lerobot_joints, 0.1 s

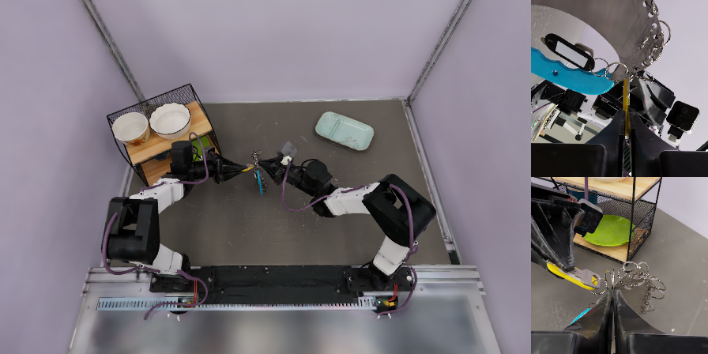R joints 43 99 40 64 -15 -2, 323 52 182, 53 84 7, 84 -54 5, 2. L joints -5 86 40 14 61 -90, 306 113 180, 33 -91 -26, 54 -4 84, 4. Camera -165 16 960, 49 3 -87, 0 -100 -3
{"right_j1.pos": 42.7, "right_j2.pos": 99.0, "right_j3.pos": 39.6, "right_j4.pos": 64.1, "right_j5.pos": -14.8, "right_j6.pos": -2.5, "right_grip.pos": 2, "left_j1.pos": -5.1, "left_j2.pos": 85.6, "left_j3.pos": 39.7, "left_j4.pos": 14.4, "left_j5.pos": 61.0, "left_j6.pos": -90.4, "left_grip.pos": 4}

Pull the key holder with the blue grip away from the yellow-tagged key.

{"right_j1.pos": 42.6, "right_j2.pos": 99.2, "right_j3.pos": 39.8, "right_j4.pos": 65.0, "right_j5.pos": -15.1, "right_j6.pos": -2.4, "right_grip.pos": 0, "left_j1.pos": -5.1, "left_j2.pos": 86.6, "left_j3.pos": 39.1, "left_j4.pos": 15.5, "left_j5.pos": 59.6, "left_j6.pos": -91.3, "left_grip.pos": 0}
